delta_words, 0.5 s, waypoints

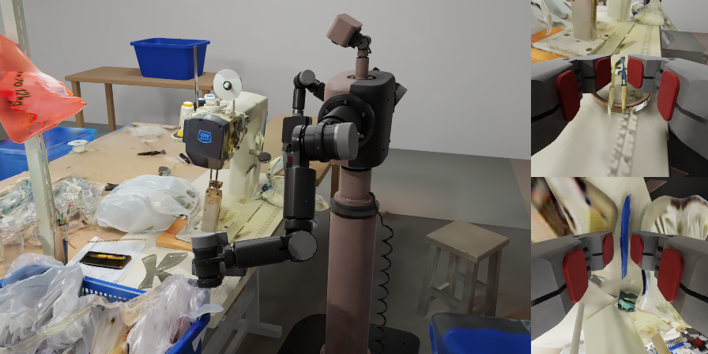R 117 820 2226, -7 93 -36, 60 -25 -76, 30. L -112 811 1550, 5 30 95, 100 3 -6, 19. Camera 847, 0 34 94, 100 0 0

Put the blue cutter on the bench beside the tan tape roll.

R up 4 tipnear 1 ccw 1 close 2 L down 3 near 1 tipaway 0 close 1
